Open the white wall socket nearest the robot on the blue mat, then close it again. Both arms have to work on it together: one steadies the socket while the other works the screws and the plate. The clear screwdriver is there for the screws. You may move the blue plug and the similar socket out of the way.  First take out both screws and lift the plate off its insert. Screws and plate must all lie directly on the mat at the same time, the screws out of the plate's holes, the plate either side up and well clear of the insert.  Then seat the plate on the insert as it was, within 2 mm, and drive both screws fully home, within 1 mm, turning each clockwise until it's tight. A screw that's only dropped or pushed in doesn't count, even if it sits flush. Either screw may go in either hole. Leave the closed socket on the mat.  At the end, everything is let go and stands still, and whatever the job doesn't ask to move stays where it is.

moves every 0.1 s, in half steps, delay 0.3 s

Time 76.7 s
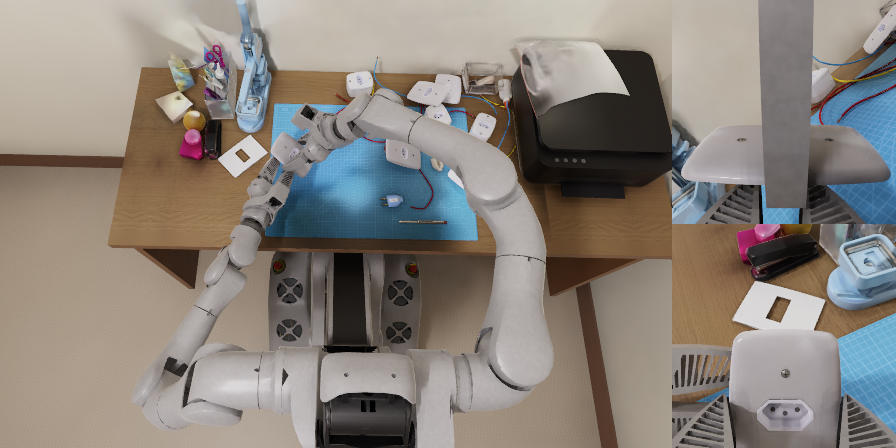C571 R475788401447583516540508591084e577698332 L472795406529525592574556462031e409750253

L509494500
L509494500
L507494499
L504496500
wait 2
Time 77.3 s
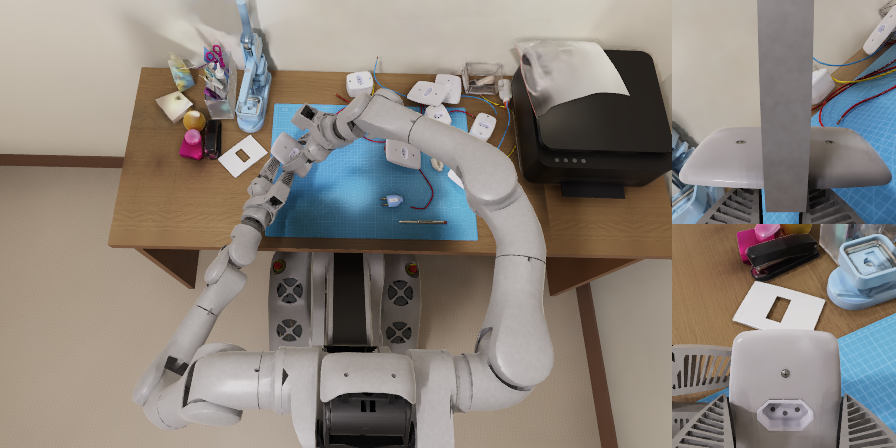C571 R475788401447583516540508591084e577698332 L473794406530525592574556461031e409751253

hold
L503498499
L505498498
L505498498
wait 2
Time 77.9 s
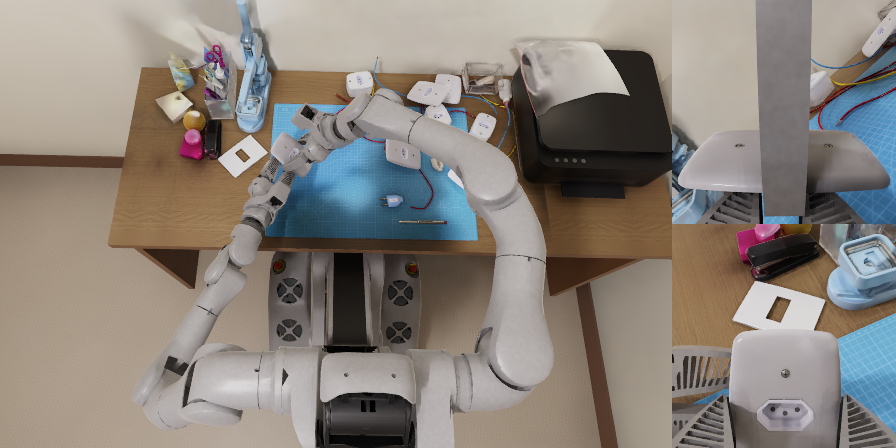C571 R475788401447583516540508591084e577698332 L473794406530524592574555461031e409751253

L498504499
L498504499
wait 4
L496504500
L496506500
L496504500
hold
hold
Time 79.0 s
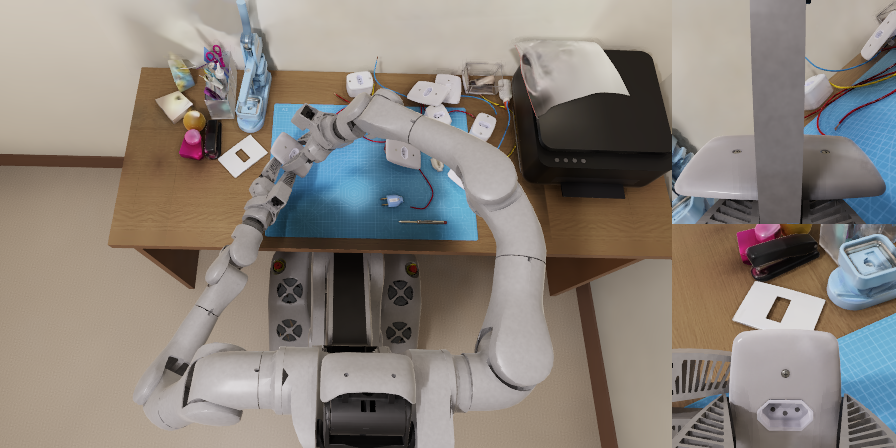C571 R475788401447583516540508591084e577698332 L474794406531524592574555461031e409751253

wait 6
L502498501500500500469
L502498501500500500469
L500500500500500500488
L500500500500500500489
